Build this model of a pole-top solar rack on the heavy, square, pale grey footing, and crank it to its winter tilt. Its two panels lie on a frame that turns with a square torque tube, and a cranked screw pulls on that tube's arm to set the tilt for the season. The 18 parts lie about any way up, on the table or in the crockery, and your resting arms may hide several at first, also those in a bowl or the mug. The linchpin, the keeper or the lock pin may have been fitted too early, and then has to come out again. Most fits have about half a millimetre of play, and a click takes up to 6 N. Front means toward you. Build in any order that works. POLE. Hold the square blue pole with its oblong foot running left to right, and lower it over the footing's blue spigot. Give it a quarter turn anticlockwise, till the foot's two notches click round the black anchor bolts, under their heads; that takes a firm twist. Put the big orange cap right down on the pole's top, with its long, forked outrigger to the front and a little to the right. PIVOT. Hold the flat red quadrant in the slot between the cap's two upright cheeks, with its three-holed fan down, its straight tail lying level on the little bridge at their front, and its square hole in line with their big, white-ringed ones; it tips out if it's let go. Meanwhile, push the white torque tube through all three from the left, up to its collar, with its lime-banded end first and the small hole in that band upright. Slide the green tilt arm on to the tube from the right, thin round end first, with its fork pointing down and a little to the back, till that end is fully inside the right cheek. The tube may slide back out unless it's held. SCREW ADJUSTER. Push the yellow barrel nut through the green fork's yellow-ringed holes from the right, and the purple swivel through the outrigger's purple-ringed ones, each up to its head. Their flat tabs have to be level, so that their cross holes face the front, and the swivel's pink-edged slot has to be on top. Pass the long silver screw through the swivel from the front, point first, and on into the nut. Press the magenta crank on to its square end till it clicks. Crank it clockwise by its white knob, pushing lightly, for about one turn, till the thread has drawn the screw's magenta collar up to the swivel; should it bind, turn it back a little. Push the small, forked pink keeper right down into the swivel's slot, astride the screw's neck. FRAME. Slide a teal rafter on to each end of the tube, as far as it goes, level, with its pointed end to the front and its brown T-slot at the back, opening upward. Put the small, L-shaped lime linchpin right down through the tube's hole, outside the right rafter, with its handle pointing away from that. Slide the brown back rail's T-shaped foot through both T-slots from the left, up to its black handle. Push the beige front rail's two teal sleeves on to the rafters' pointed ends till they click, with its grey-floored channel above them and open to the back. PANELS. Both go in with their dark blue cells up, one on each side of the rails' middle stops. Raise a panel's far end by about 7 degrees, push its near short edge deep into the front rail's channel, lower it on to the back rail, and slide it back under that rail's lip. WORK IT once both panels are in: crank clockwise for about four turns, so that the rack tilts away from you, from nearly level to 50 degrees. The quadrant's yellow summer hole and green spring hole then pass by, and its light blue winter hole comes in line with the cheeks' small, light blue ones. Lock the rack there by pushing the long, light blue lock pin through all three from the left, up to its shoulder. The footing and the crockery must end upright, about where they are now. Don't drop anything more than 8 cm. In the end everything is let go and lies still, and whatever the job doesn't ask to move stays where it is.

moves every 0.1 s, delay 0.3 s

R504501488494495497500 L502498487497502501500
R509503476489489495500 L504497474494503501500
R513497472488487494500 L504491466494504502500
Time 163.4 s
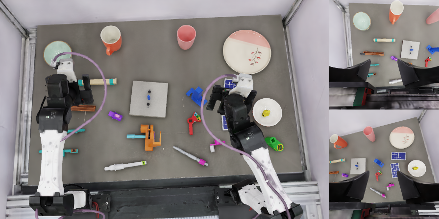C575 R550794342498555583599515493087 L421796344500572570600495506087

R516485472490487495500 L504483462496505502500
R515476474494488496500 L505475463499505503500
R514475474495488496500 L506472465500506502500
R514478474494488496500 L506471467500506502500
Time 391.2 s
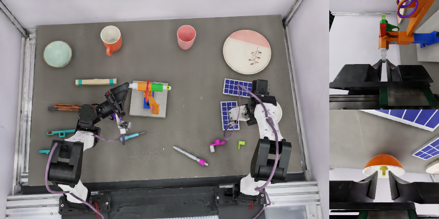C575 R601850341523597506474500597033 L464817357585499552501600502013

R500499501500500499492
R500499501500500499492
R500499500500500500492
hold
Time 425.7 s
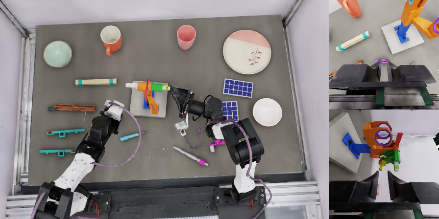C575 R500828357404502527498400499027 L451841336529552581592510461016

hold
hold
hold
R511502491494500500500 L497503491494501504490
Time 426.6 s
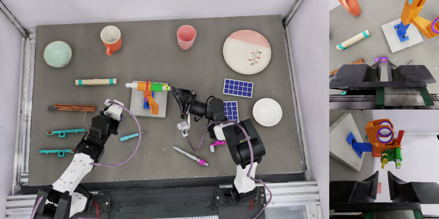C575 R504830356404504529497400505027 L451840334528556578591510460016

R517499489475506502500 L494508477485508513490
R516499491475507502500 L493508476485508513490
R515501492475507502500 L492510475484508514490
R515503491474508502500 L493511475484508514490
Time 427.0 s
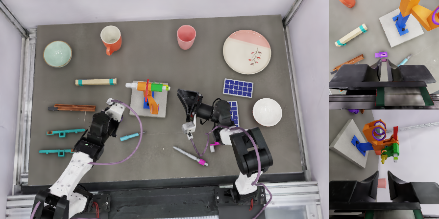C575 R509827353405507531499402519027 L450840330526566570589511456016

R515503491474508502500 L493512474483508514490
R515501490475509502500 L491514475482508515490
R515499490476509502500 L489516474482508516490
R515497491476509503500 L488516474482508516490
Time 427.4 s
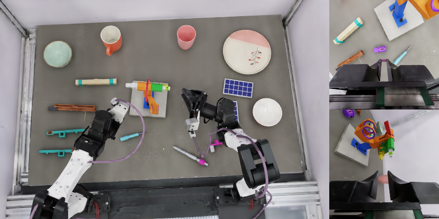C575 R513824353407511536504407538027 L449838325524576561585513450016

R515495491477509503500 L488515474482508516490
R515492492478509503500 L488514475482507516490
R514490491479509503500 L488513475482507516490
R514489489479509504500 L488513474482508516490
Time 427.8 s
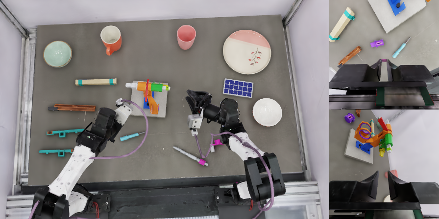C575 R518823350411518541510419558027 L448840320519586547580514442016

R514490487479510504500 L488513473482508516490
R514491486479510504500 L487512473482508516490
R514490485479510504500 L487511473482508516490
R514490484479510504500 L487510474481508516490
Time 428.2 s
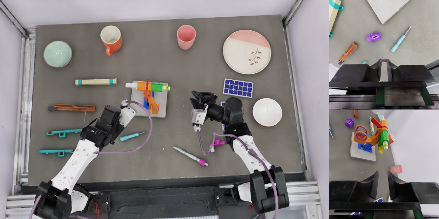C575 R522819349413523545516429569027 L448840316513593536576514436016

R514490483480510504500 L486510474481508516490
R514490481480511504500 L486510473481508516490
R514491480480511504500 L486509471481508516490
R514490480480511504500 L486508471481508516490
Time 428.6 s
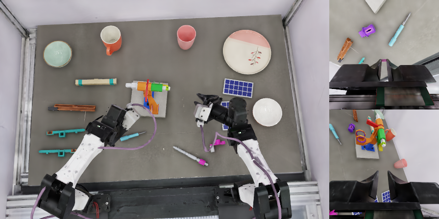C575 R526815345418529548527445579027 L447842311504598521570512429016

R514490479480511505500 L486507472481508516490
R514491478481511505500 L485507472481508516490
R514491476481512505500 L485506472480508516490
R513491475481512505500 L487506473481508516490
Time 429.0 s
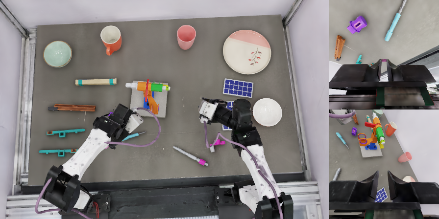C575 R530812341421535551536458584027 L446843307497600509565509425016

R513489475482512505500 L489507475482508515490
R512490475482512505500 L490515472486507512490
R512491475483512504500 L490521469489506510490
R508494481487509503500 L489518473492504508490
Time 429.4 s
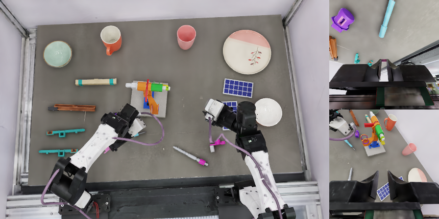C575 R534809334426541553548477585027 L446845302487599495560504420016

R507494485489509503500 L488524477493503507490
R505494488491508503500 L489524485495502506490
R505493490492508503500 L489527487496501505490
R504491491494507503500 L489526487495501506490
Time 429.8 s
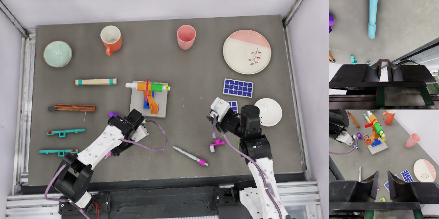C575 R537806329430546555557489582027 L447849298483598491556502417016

R500489495497505502500 L488522485494501506490
R497489499498503502500 L487517484493502507490
R495488502 L485514482492502508490
R494488504 L484513481492502508490
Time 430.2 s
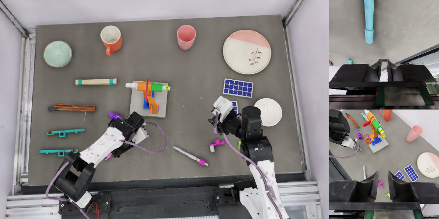C575 R539806327433549556562497578027 L447854297484598492556503417016

R492490504 L483514480491502508490
R492490503501500501500 L482513479491502509490
R493492502 L483511481491501508490
R495493500 L484509482492501508490
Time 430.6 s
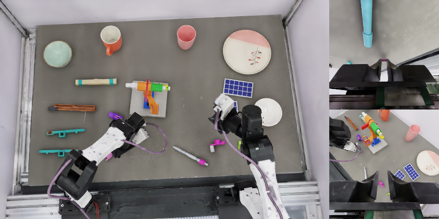C575 R539803328435550557565499576027 L446857297483598491556502417016

R496493501 L485507483493501507490
R496493501 L485507483493501507490
R496493500 L485507483493502507490
R496493500 L485506483493502507490
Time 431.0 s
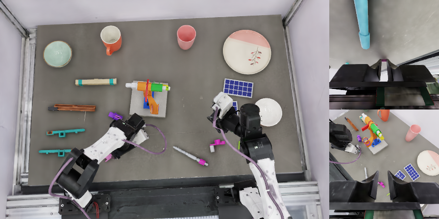C575 R538803328435550557566500575027 L446858296482598490556502417016

R497494500 L487505485493501506490
R498495501 L491504488495501505490
R499497501 L495503493496501503490
R499497501 L499502497
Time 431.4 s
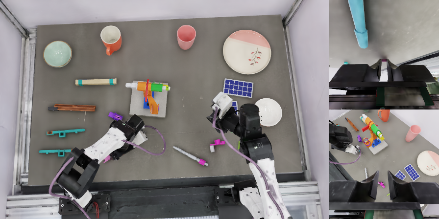C575 R537802328435550557566499575027 L443859294478597487555502417016

R499497501
R499497501 L502501501
R500498501 L503501502
R500498501 L503501502
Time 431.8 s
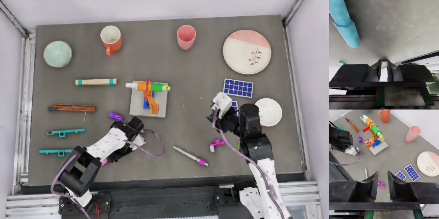C575 R537802328434550557565499576027 L442859292474595483555500416016

L503501502
L503500502
L503500502
L503500502
L503500502
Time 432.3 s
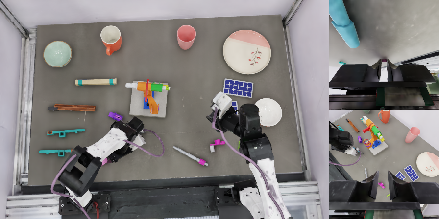C575 R537801328434549557565499576027 L442859292474595483555500416016

L502500502
L501500501
L500500500
L500499499500500500520
L500499499500500500520
L499499499500500500518
L496498497
L495497497
L494497497499500503500
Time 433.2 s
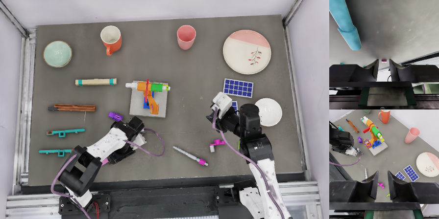C575 R537801328434549558565499576027 L443860293476596485554500416035

L494497497499500503500
L493491495498500503500
L492485493497500504500
L493481494498500503500
L496478498
L500476504
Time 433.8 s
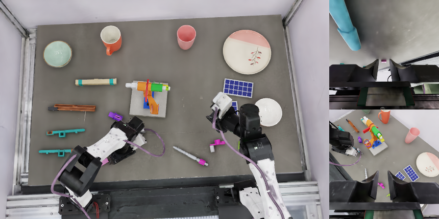C575 R537801328434549558565499576027 L442859291475595483554499416035

L504475508504500498500
L505480509505500498500
L503485508504500498500
L502489506503500499500
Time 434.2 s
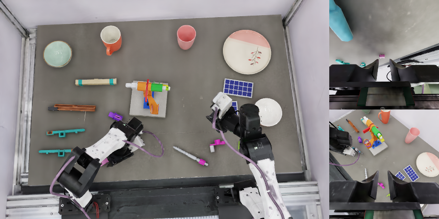C575 R537801328434549558565499576027 L441856290473594480555498416035

L502490506503500499500
L503491507504500499500
L503491508504500499500
L503492507504500499500
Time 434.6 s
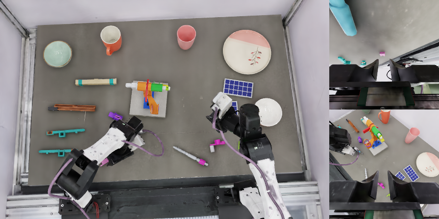C575 R537801328434549558565499576027 L441854290473594480555498416035

L502494505
L500497502
hold
hold
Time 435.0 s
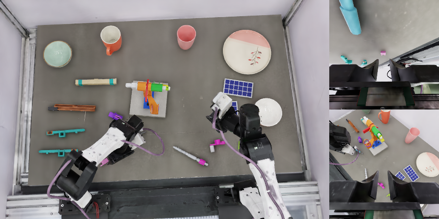C575 R537801328434549558565499576027 L442852291475595483554500416035

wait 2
R498498506507498499500 L501494501497503497500
R496494512515496497500 L500487503494507495500
R494497514519494496500 L502488507494509493500
R492504512519493495500 L504491509494510491500
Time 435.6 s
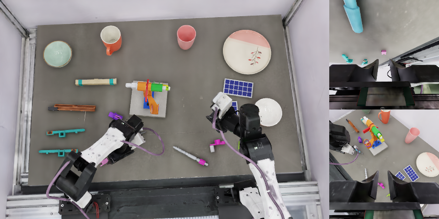C575 R537801328434548558565498576027 L442852292474595483554500416035

R491510510517493494500 L503497508494509490500
R492511510516493494500 L503499509494508490500
R492509510517493494500 L504500509494508490506
R493508510517494495500 L505501509494508490506
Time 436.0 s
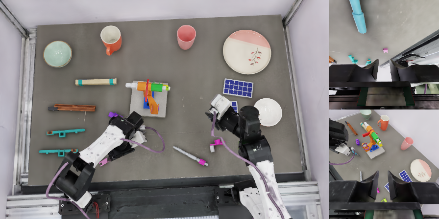C575 R535799331432540561562486578027 L443848295477596483547496412035

R492508509517493495500 L505502509493509490508
R491507508517493495500 L504504508493509490500
R491507508517493495505 L504505509493509490506
R490508507517492495505 L504506509493509491500
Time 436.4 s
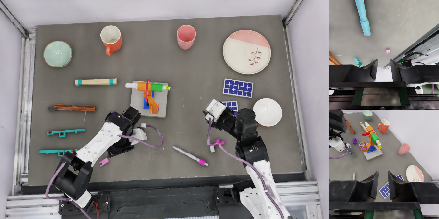C575 R533802334430534563555471578027 L444847299485597483539490408041

R490508506517492495505 L504506509493509490506
R490508506517492494500 L505506509493509490500
R489508505517492494500 L504506509493508490500
R489509506517492495500 L505505510494509490500
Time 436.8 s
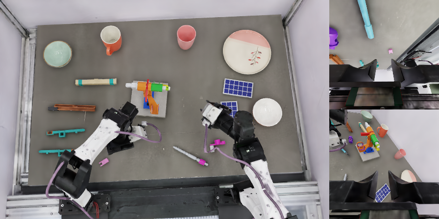C575 R531803336428528563551459576032 L444846302490598482532486406047

R489511505516492495500 L505506510494509490500
R489511505516491495500 L505506509495509489500
R489510504516491495500 L505506509495509489500
R489509504517491495500 L504506510495508489500
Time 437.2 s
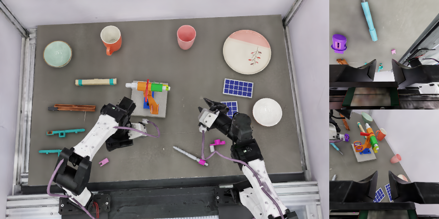C575 R529804338425521563544444570033 L445846306496598481522482404050

R489509504517491495500 L505506511496509489500
R489509503517492495500 L505506511496509489500
R489509503517492495500 L505506510496509489500
R490509502517492495500 L506506511496509488500
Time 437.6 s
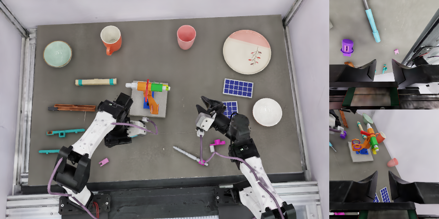C575 R527806340422515560537433564033 L445845310502598480513480403050

R490509502517492494500 L505506512496508488500
R492510502516492494500 L505506511497508488500
R492510502516492495500 L505506511497509488500
R492511502516493495500 L506505511498509488500
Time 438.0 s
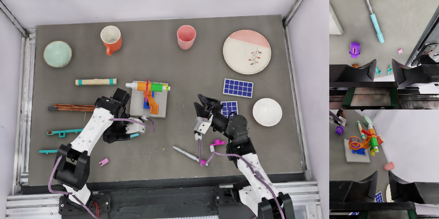C575 R525808342419510558531424557033 L446845313507598480505480402050

R492512501516493495500 L506505512498509488500
R492511500517493495500 L505506512498509488500
R493510501517493495500 L505506512498509488500
R493511500517493495500 L505506512499508488500
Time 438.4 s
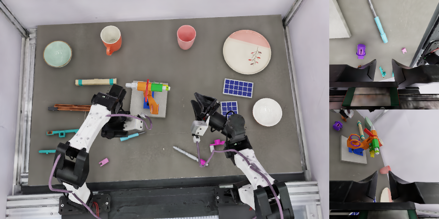C575 R522810344415505553523414546033 L446844318513597481494481402050

R494511500516493494500 L505505512499508488500
R495512500516493494500 L506504512499508488500
R495512500516493495500 L506504513500509488500
R495513500515493495500 L506505513500509488500
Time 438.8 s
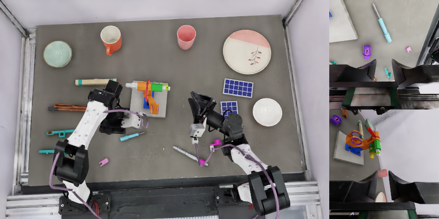C575 R519812346412502548518408536033 L446844322518597481487484402050

R495512500515493495500 L505505512500509488500
R495509500516494495500 L504505513500508487500
R495508502517494495500 L504505513500508487500
R494508503516494495500 L505504513501508487500
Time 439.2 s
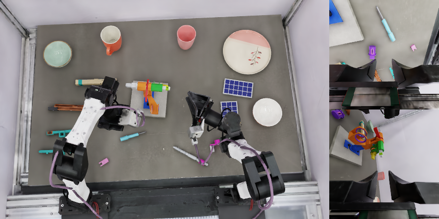C575 R517816347409500541511403523033 L446843326524596483477489403050

R495506506517494495500 L505504513502508488500
R495504507517494496500 L506504514502508488500
R492509511515496496500 L506505516503507488500
R489515514512497496500 L506507519504507488500
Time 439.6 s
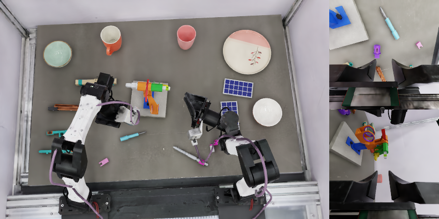C575 R515820348406499535506401511033 L445842331530594484469494405050

R485517515507498497500 L508513515503505489500
R484516515503500498500 L511516512503503491500
R484513511 L512518511502502492500
R485512509499501499500 L512518508501501493500
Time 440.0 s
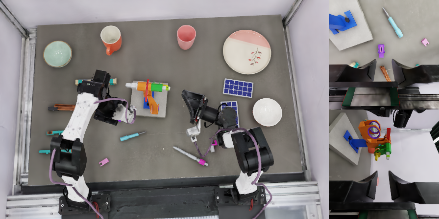C575 R512824353405498532502400499033 L445842334534593486463500407050

R491510507 L511519504500501493500
R492508506 L510520499498501494500
R492507504498501499500 L509520496496501495500
R490507503 L508519494496501495500
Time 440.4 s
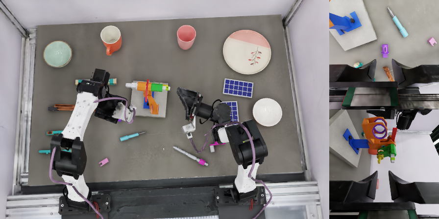C575 R508826355405497531502400498033 L446843337536593489462504407050

R489509503498500499500 L508519493495501495500
R490511502497500499500 L508520492495500496500
R490512502496500498500 L508519492495500496500
R493511502496500498500 L508519493495500496500
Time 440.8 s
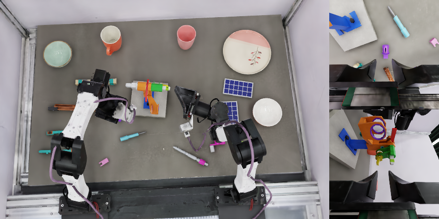C575 R506825356405496530503400496033 L446844337537592489462504407050

R496510502497501498500 L508517494496500495500
R498511502497501498500 L508516496496500495500
R498511502496501498500 L508515496496500495500
R498511502496501499500 L508514496496500495500
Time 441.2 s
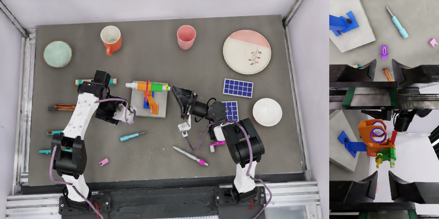C575 R503825356404496529503400496033 L446845336536592488462503407050

R498512502496501499500 L508514496497500495500
R499511501496501499500 L507513496497500496500
R499508501497501499500 L505508498498500497500
R500503500 L503503501
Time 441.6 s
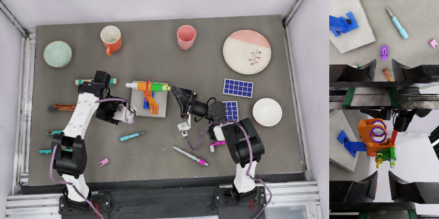C575 R503826356404497529502400496033 L447847336538592487462502407050

L502500501
hold
hold
hold
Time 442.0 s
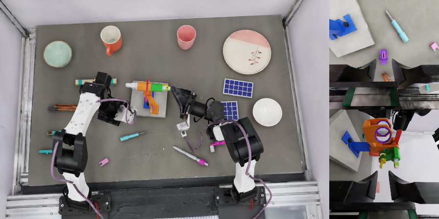C575 R503828356405498530501400499033 L448850335540590485463501407050

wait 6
R497500501
R493501502499499501500
R490502504
R488503506
R489503508
R490503508
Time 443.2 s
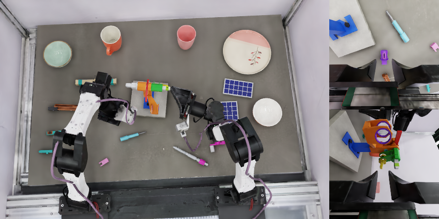C575 R502828356404498530501400499033 L449850335541590485463502407050

R492502508
R492502508
R492503508
R492503507
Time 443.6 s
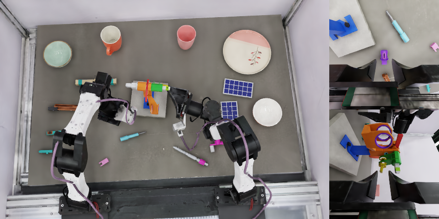C575 R498828357404498528502400498033 L449850335541590485463502407050

R494504506
R497504506
R499504505
R499503505
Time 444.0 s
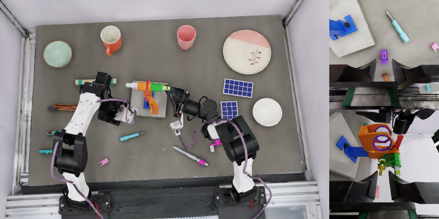C575 R496827357404497529502400498033 L449850335541590485463502407050

R499503505
R499503505
R499503504
R500503502
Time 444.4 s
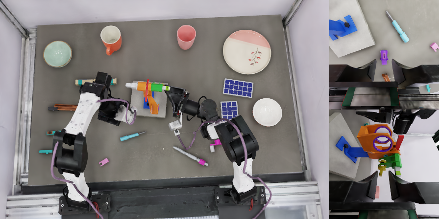C575 R495828358404498529502400498033 L449850335541590485462502407050

hold
hold
hold
R500499500501500501467
